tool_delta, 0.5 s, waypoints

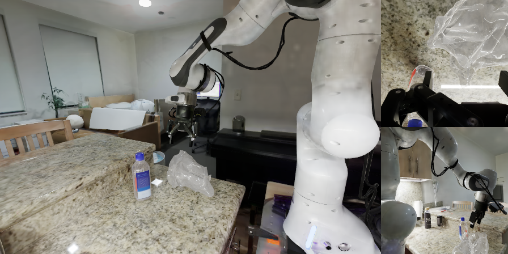R -45 256 707, -14 95 -29, 90 -1 -44, 88. Camera 315, 0 24 97, 100 1 0

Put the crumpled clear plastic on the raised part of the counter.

R502499570501501501448
